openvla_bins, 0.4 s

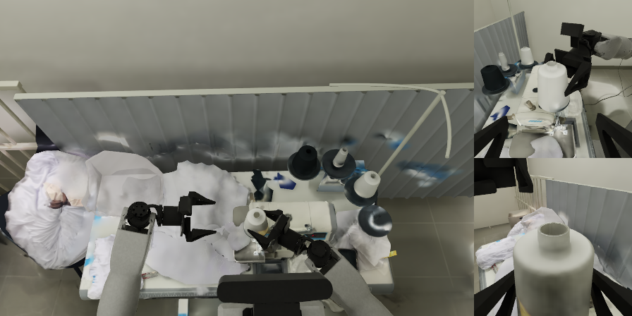R 63 202 1062, -84 -37 40, 53 -73 43, 72. L -75 176 1006, 98 7 21, 5 87 -49, 90. Camera 1250, -1 -49 -87

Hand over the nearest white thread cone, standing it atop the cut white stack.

89 134 126 128 115 103 175 128 128 128 128 128 128 255
